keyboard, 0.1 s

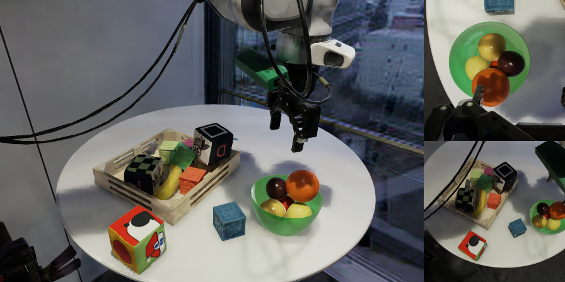R 153 291 538, -3 100 5, -30 -5 95, 88. Camera 492, 0 48 88, 100 0 0

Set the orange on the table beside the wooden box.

> d10 f11 s3 k1
